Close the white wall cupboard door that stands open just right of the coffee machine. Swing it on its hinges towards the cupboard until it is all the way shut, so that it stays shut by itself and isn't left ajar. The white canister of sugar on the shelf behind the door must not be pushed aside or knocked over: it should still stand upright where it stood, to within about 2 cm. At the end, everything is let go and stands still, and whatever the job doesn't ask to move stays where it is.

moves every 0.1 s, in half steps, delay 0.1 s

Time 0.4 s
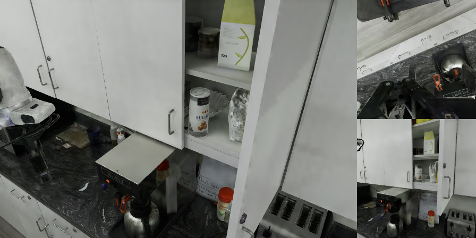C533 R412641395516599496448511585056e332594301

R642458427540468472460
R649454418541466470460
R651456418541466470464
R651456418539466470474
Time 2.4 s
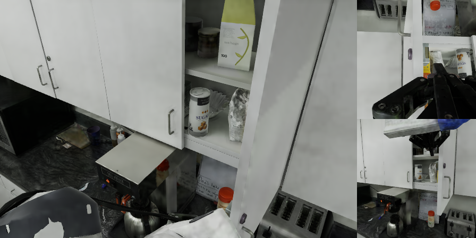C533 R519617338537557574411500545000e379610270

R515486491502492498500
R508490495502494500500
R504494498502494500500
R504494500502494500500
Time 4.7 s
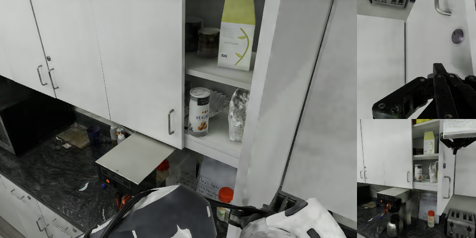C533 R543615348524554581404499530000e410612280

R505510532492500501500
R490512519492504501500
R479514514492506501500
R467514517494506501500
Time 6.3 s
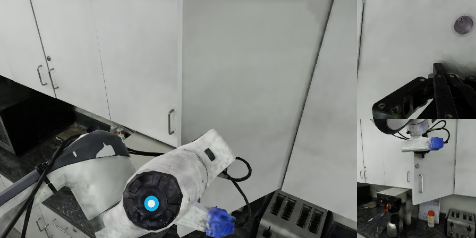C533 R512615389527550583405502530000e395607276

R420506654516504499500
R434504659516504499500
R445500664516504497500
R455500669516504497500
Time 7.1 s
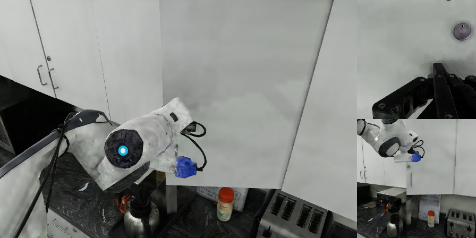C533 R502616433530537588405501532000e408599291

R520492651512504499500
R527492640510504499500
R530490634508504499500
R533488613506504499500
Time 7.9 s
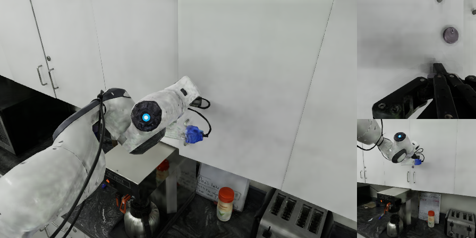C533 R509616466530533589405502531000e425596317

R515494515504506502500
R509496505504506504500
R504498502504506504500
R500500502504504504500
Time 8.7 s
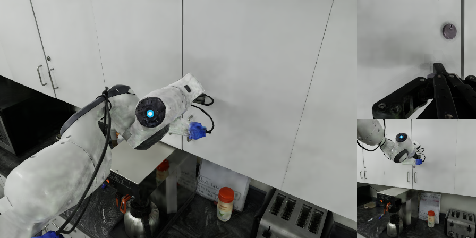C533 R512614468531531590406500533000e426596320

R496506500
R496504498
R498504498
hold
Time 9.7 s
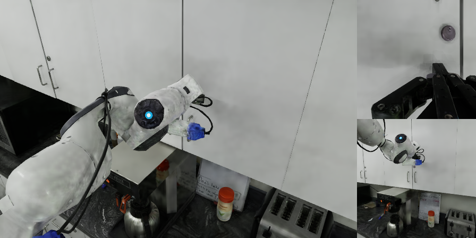C533 R511615468532531589406500534012e425596318

R444496415500500500540
R435496406500500500540
R433498408500498500540
R441498429502498500540
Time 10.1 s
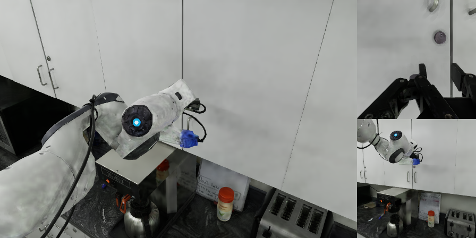C533 R505616455533533588406501535050e419594310

R449494448504496500539
R463490471506494499529
R473486486506494499520
R479482494506494501510
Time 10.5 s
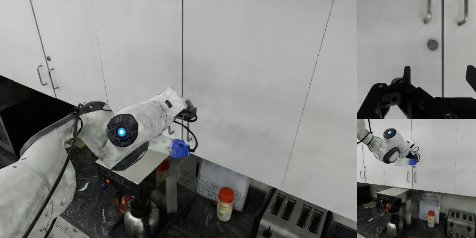C533 R500617449534534588406501535087e414594303

R484480497506496499500
R486478497506496499500
R488478497506496499500
R489482495506496499500
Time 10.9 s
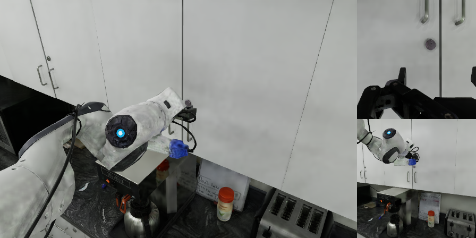C533 R499616450533533589406501535088e414595302

R493490495
R496496496
hold
hold
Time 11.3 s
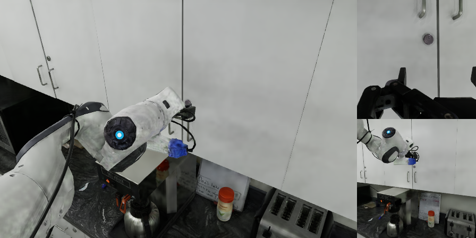C533 R499615449532531590406499534088e414596300

hold
hold
hold
hold
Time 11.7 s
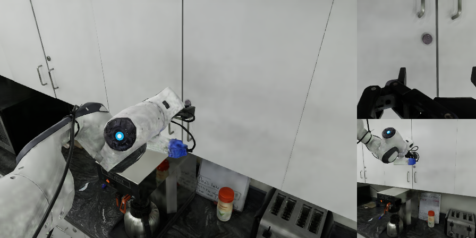C533 R498615449532531590406500533088e415596300

hold
hold
hold
hold
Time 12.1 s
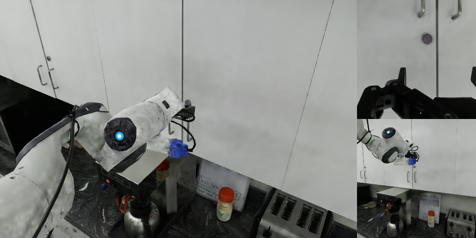C533 R498615449532531590406500533088e415596300

hold
hold
hold
hold
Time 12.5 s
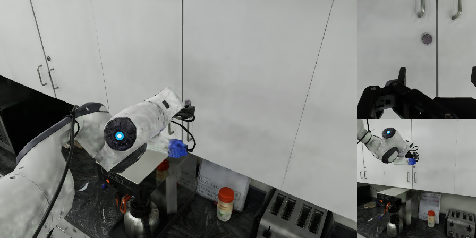C533 R498615449532531590406500533088e414596300

hold
hold
hold
hold
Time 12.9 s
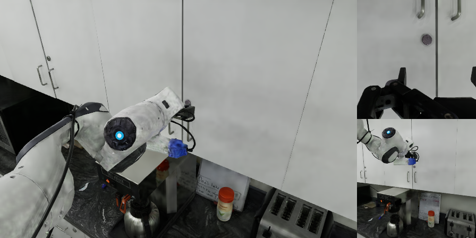C533 R498615449532531590406500533088e414596300

done
